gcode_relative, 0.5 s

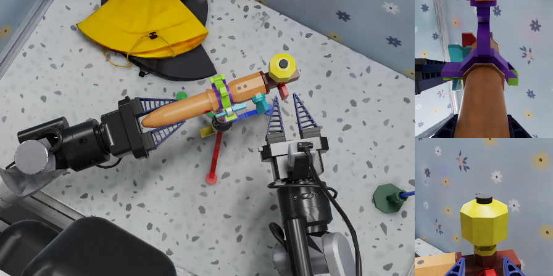R 480 -106 365, 79 61 3, 61 -79 3, 32. L 373 65 306, 74 -67 6, 67 74 1, 40. Camera 191 -101 1317, 16 9 -98, 48 -87 0

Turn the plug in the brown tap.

T1 G91 G1 X-0.3 Y-8.9 Z-28.7 A0.3 B0.4 C6.8 S25.6
T2 G91 G1 X0.0 Y0.0 Z0.0 A0.0 B0.0 C0.0 S0.0
